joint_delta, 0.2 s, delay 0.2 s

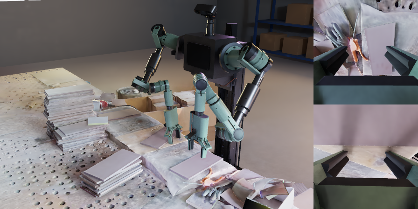R joints 149 -111 -127 -66 38 104 136, 267 97 52, -7 17 -98, -92 -39 0, 75. L joints 49 82 -89 -109 -31 143 -36, 408 444 169, 1 -1 -100, -1 -100 1, 75. Camera 1331 1474 908, -53 -78 -34, -83 56 0

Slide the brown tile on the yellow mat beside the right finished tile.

R495517501479505510505499
